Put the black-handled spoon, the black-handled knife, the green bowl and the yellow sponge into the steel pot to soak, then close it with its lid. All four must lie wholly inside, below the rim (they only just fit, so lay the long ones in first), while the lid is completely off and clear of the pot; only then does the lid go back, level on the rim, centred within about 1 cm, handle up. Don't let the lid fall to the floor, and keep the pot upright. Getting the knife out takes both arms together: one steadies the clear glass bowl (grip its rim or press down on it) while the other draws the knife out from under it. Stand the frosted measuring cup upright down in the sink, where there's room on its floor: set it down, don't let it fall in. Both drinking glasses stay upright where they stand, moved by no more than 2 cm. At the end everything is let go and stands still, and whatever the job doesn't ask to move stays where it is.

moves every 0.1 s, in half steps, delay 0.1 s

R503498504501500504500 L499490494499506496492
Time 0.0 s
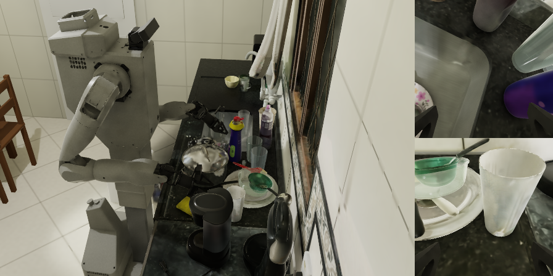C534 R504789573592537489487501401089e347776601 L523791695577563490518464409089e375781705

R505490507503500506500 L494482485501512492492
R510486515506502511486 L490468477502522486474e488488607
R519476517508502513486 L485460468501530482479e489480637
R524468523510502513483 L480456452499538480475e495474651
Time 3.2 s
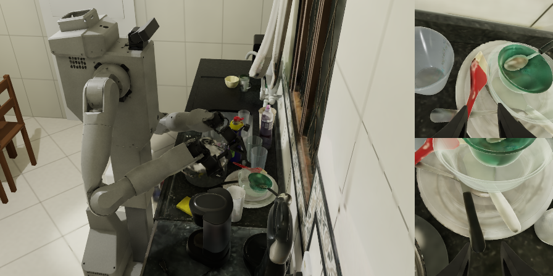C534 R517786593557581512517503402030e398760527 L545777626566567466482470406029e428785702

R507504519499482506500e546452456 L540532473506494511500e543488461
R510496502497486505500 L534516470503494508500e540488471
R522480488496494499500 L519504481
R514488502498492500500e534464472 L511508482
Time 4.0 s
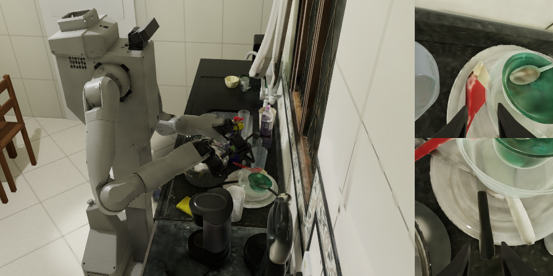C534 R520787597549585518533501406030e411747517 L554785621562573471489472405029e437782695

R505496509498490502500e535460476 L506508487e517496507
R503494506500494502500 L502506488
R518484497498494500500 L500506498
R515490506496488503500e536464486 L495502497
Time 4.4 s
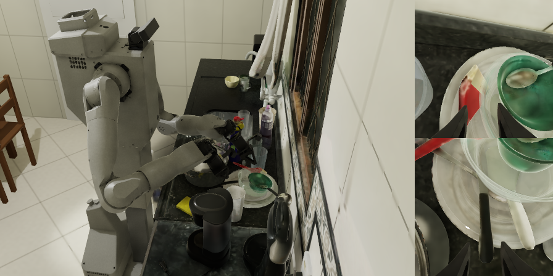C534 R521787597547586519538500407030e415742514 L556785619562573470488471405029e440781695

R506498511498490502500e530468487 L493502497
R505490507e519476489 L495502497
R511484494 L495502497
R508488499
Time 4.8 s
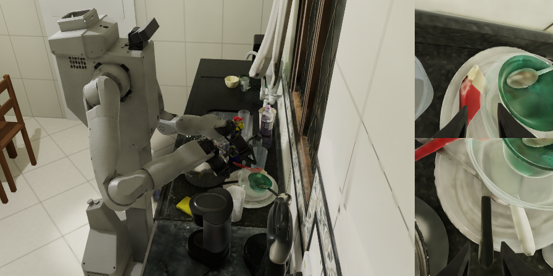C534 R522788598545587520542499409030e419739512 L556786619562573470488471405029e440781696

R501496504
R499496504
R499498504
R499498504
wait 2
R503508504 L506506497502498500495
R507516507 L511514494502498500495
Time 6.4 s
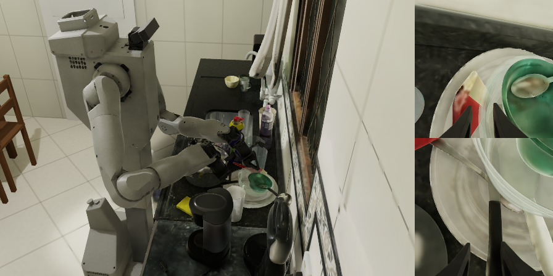C534 R523797602544587521542500409030e425735512 L560793616561573471488472405021e443780695

R514506498 L514510498
R506510501e519480495 L512506500
R503506504e519480495 L508502501e513496508
R508494499 L504498501e509498509
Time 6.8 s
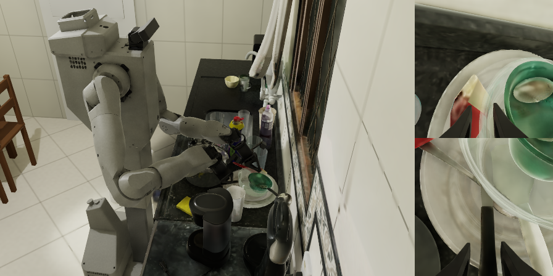C534 R525798601545587520542500409029e427734512 L562795616562573471488472405021e444780695

R510492496 L504498501
L505498503
L505498503
hold
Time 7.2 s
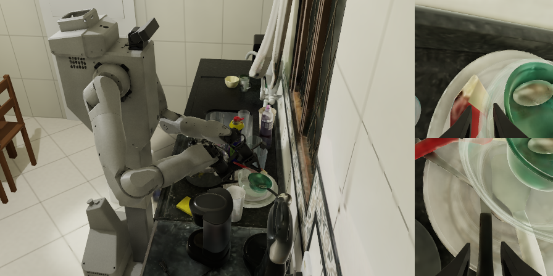C534 R527796601546586521542499409029e429732511 L562794616562573471488472405021e445780696

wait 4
R500502500
R500504500 L500500502
R500508500
R498508502e514484496 L501502504
R500508502e516480496 L500500502
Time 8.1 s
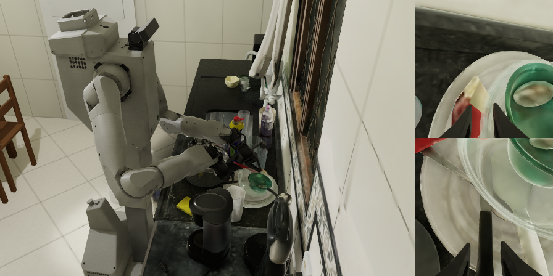C534 R526798601546587520542500409029e429732511 L562794616562573471488472405021e445780696

R504502499
R500500500
R500500500
R504496499
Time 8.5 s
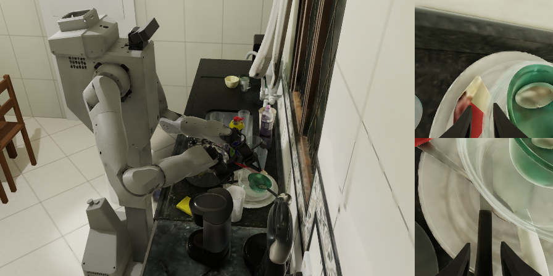C534 R526799601546586520542499409029e430730511 L562794616562573471488472405021e445780697

R506494499
R502498500500500500494 L500500500500500500494
R502498500500500500494 L500500500500500500494
R502498500500500500488 L500500500500500500490
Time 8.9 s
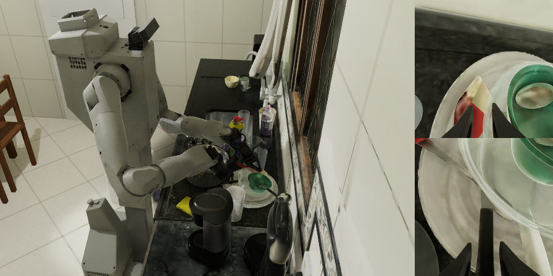C534 R526800601546587520542499409025e430730511 L562794616562573471488472405017e445780697

R500498502500500500488 L500500500500500500491
R500498502500500500489 L500500500500500500493
R500498500500500500490 L500500502502500500495
R500498500500500500494 L502500502502500500495
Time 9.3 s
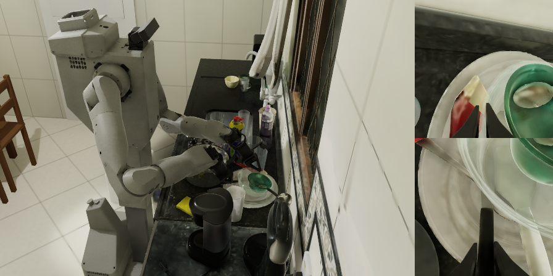C534 R526800601546587520542499409016e430730511 L562794616561573470488471405007e445780697

R500500502500500500494 L502500502502498500495
R500500500500500500494 L500500502500498500504
R500498500500500500504
hold
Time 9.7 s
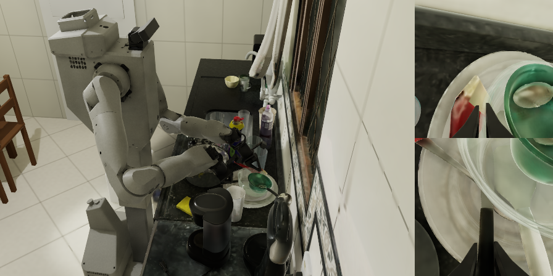C534 R526799601546587520542500409016e430730511 L562794616561573470488471405007e445780696

hold
R495498497500500498490
R491496495
R480494487
R471492484
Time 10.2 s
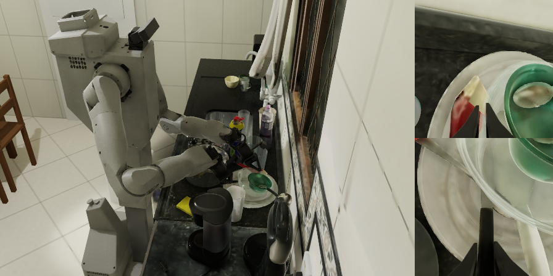C534 R525799600546587520542499409016e429729510 L562794616561573470488471405007e445780696

R462488478500498500490e475464471
R458488474e471460468
R454482467500496500490
R456478466
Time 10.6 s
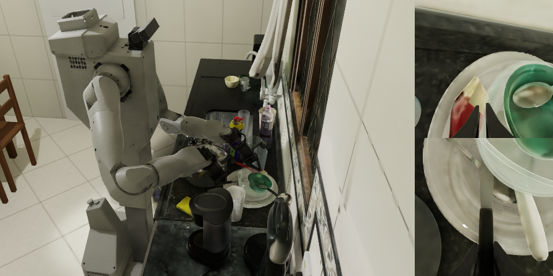C534 R518797597545587521543500410016e425724505 L562794616562573470488471405007e445780696

R466490475
R471494480
R473492484500498498490
R472492488
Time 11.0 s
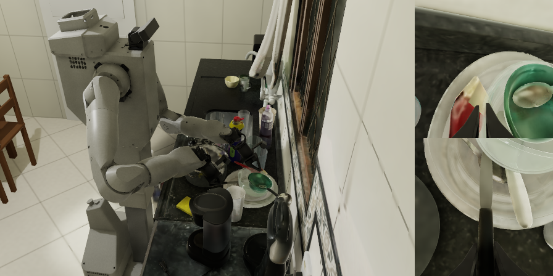C534 R512794592545587522544500410016e418719501 L562794616562573470488471405007e445780696

R475496484
R482498489
R483498493e493482491
R483498495e495480491
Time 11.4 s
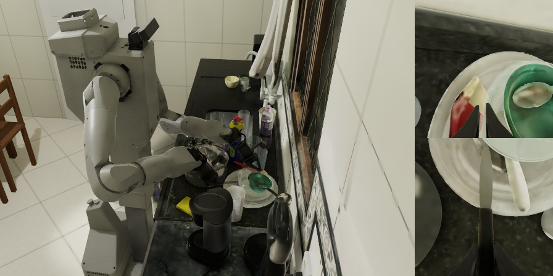C534 R508793590545586522544499410016e415716499 L562794616562573470488471405006e445780696

R487492492
R495486491
R491492493500498500490
R493498497
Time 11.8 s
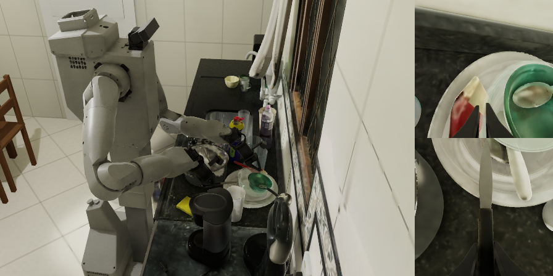C534 R505793589545587522544500410016e413714498 L562794616562573470488471405006e445780696

hold
hold
hold
L500500500500500500514
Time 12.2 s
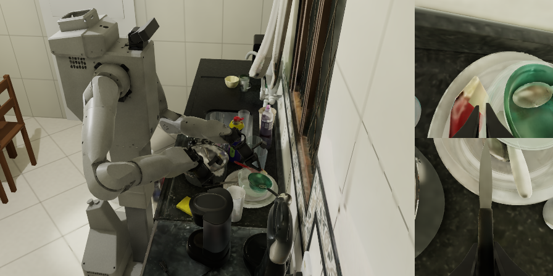C534 R504792589545587522545500411016e412713498 L562794616562573470488471405006e445780696

L500500500500500500514
L500500498500502500511
L497500492
L497500494
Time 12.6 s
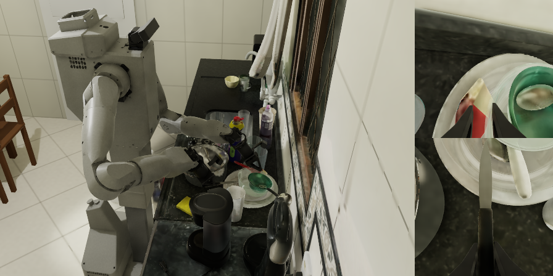C534 R504792589545587522545500411016e412713498 L563794617562573471489472405019e445780696

L497502496
L497500496
R500490498 L492492499
R500480498500498500490 L486484504
R499464494500494500490 L470464515
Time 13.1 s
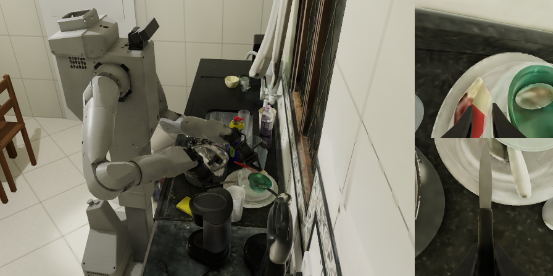C534 R504791589545587522545500411016e412713498 L562794617562573471489472405019e445780697

R501452492500494498490 L454450519
R502442490500494498490 L439440526502510498500
R500442490500494500490 L431436525504518497500
R502450490500490500490 L433444527506526497510
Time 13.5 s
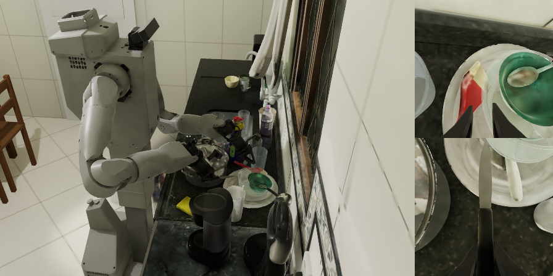C534 R504782588544586525550500413015e410709496 L553784620561573469484473405019e440782699

R502458490500488498490 L439454526508528497510
R502472490500490498490 L455468521508524497506e525490593
R502480490500484500490 L453466525509526495507e543476619
R504486489500476500490 L454454529511528494506
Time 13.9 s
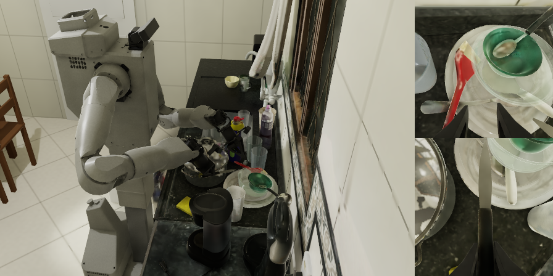C534 R503775587541586529557500418015e408704494 L540776622555573460466476409029e440781713

R506488489500482498490 L460456529509524495500e551460609
R509492482500482498490 L454454527512526496507e560448614
R504494487500474500490e499478496 L448454528514530496507
R508494485498478498490e501480496 L460460527511524494500e581418615
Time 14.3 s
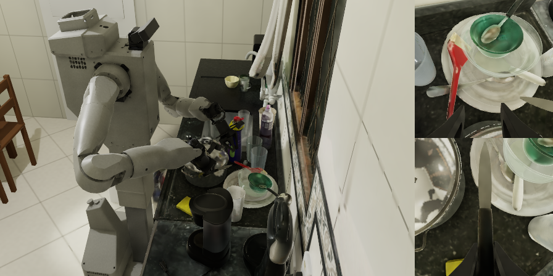C534 R503773587535586537571501429015e407702494 L531770626549574454449481416037e450774733

R516486483499474496490 L452462530511528494500e569418607
R518480483501468496490 L442466533513534492500e562408612
R514490484499480496490 L460474527509526493500e548422586
R510494484500480498490 L454490527509528495500e532428578
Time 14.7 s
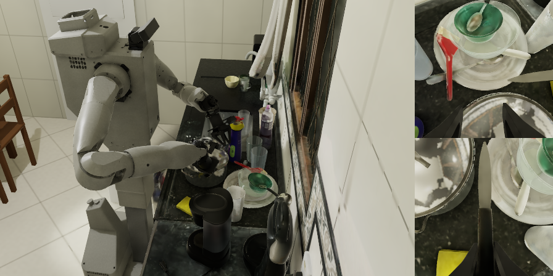C534 R504771584528586543583500445015e407699493 L521765629542575450434487426039e460761750

R504492489502470500490 L446496529509532495500
R505494491502480500490 L467496523507520495500
R516490487499482496490 L459502523509522495500e523434555
R507490493502474498490 L450500518507528495500e529424554
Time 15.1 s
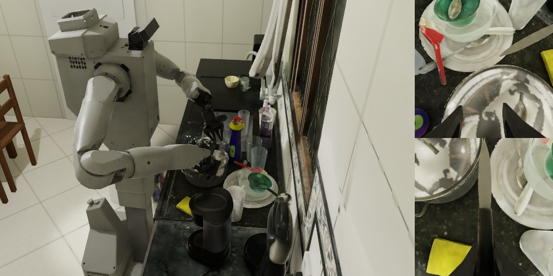C534 R504770582521585548591501459015e408698493 L511765633534577447422492438039e464749763

R507492495502478498490 L456498519507526495500e528424552
R511496494500488498490e507510503 L482490527507518491500
R504498499500490500490e505512503 L486490516505516491500
R500504502502492500490 L471498511504518497500e518452524
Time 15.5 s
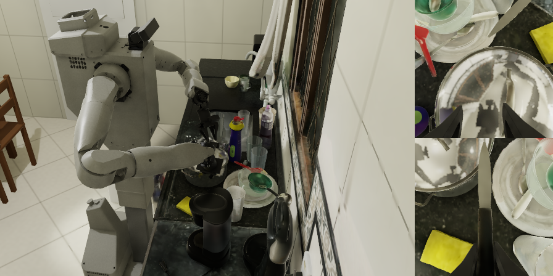C534 R506767581516585550596499471015e409697493 L504765636528579445413497451039e468738771

R492514501501494504490 L465504509504516499500e522448523
R498508500500494502490 L485494510503510495500
L501484508501506494500
R503502504 L495492505501508496500e520460511
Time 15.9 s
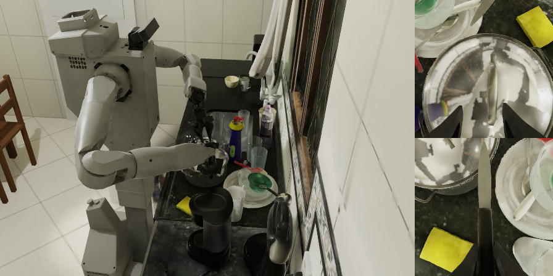C534 R505768581513585551597500475015e409698493 L498766637523580445408499460039e471731774

L484500504502508500500e524454510
L489494506502508498500e524450510
L501484506501508494500
L500488502501506496500
